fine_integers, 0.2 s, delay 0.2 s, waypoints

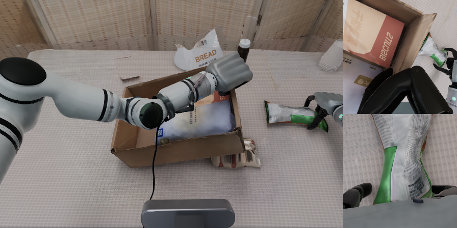R 501 -422 28, 2 36 -93, 98 -17 -4, 83, tips -6 87 133, -14 154 141, -19 80 84, -35 83 78, -48 85 62. L 473 -133 204, 3 -33 -94, 40 -86 32, 14, tips 24 98 112, 48 111 132, 34 80 72, 52 83 65, 65 78 56. Camera 12 11 713, 59 4 -81, 3 -100 -3
50144,-42241,2779,-21937,-18290,-3639,8287,-611,8735,13267,-1432,15431,14062,-1947,8032,8421,-3501,8315,7761,-4830,8507,6170,47326,-13267,20376,27392,5831,-581,1427,2355,9801,11174,4797,11094,13179,3447,8011,7239,5206,8324,6452,6534,7820,5576

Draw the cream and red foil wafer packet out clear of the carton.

48611,-40772,7857,-21934,-18229,-3802,8292,-595,8842,13182,-1448,15328,14077,-1947,8032,8421,-3501,8315,7761,-4831,8507,6171,47330,-13266,20427,27530,5855,-514,0,2349,9801,11183,4795,11082,13174,3438,8016,7225,5206,8324,6452,6534,7820,5576
